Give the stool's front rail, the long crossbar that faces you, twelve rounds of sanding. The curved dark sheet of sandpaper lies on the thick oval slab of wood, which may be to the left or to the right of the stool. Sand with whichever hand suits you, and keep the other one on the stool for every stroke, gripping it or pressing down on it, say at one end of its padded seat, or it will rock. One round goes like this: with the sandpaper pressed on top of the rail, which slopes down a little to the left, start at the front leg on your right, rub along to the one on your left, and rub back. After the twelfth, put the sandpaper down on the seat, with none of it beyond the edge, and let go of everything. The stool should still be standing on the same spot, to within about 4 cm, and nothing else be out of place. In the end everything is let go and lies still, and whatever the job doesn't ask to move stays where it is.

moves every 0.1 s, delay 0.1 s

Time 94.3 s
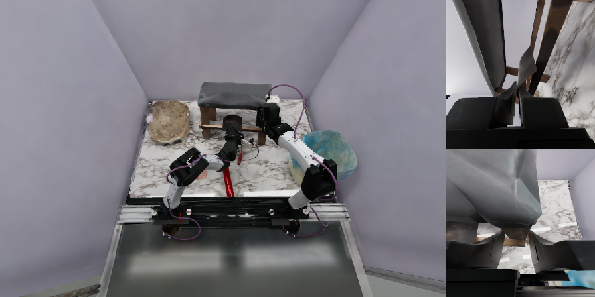C563 R557689392507550586600494495055 L514699386525496597511599502004

L555523490494501504497
L555520490494501504497
L554518489494502504497
L551516489495502503497
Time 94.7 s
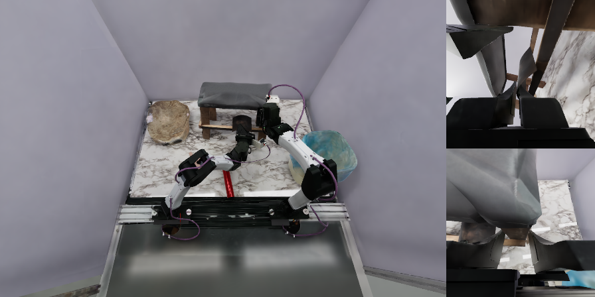C563 R557689392507550586600494495055 L528698385525496597511599501004

L540516490495501504497
L512503495496500503497
L489490499496501502497
L490490499497503502497
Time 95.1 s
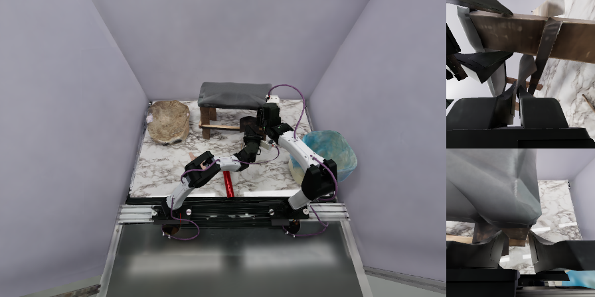C563 R557689392507550586600494495055 L537698383524498597511599499004

L492491498497502501497
L497492500
L500497500
L500497500
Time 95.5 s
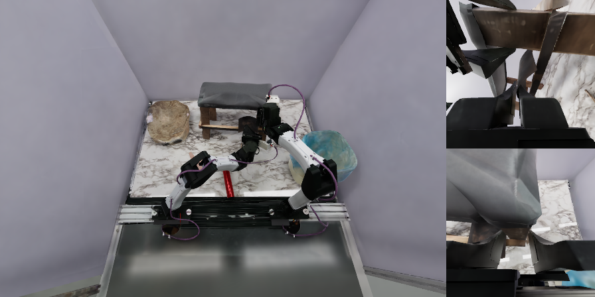C563 R557689392507550586600494495055 L535696382526501597510599496004

L500496500
L500495500
L499494500
L499494500
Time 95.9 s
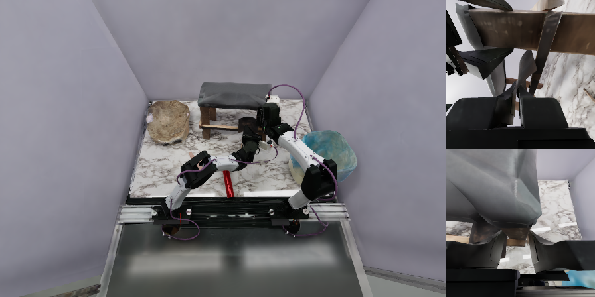C563 R557689392507550586600494495055 L535697382527503596508600495004

L499494500
L499496500
hold
hold
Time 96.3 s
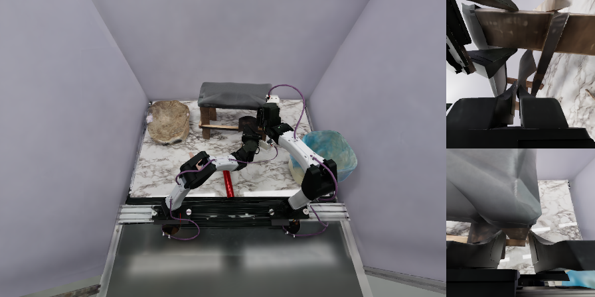C563 R557689392507550586600494495055 L535695382527502596509599496004

hold
L503507500501501500497
L506514500501502500497
L507520500
L507528500
L491531502501501507497
